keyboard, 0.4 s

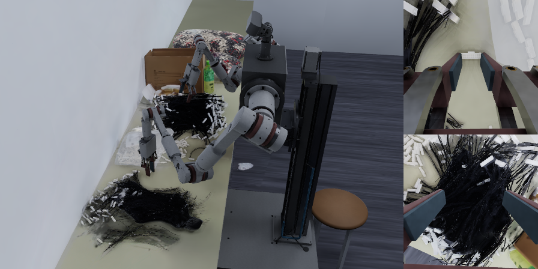R -95 1119 1991, -29 96 4, -50 -19 85, 78. L -245 1273 1553, 0 100 0, 47 0 88, 28. Camera 1288, 0 56 83, 100 0 0

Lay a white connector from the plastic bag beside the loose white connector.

L> a2 r19 s2 x5
